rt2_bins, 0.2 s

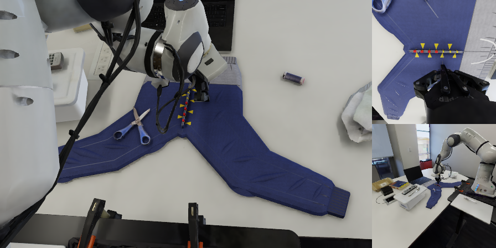R 584 -95 29, 0 -5 -100, 100 -5 1, 1. Camera 4 -199 850, 51 16 -85, 9 -99 -13

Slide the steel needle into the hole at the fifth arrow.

0 128 131 129 128 128 128 255
